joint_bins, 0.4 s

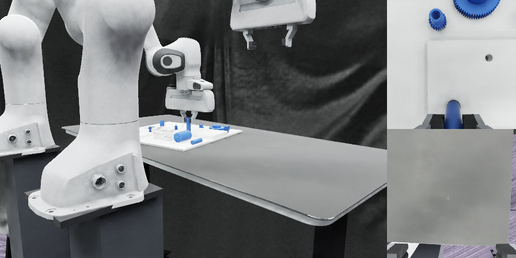R joints -9 -32 -12 -154 -8 123 29, 335 -386 300, 0 0 -100, 0 -100 0, 78. L joints -19 25 -4 -131 5 156 8, 483 36 63, 1 0 -100, 17 -99 0, 15. Camera -312 -802 235, 69 70 -18, 72 -70 0

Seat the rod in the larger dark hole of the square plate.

128 128 128 128 128 128 128 254 137 103 124 108 119 119 140 0
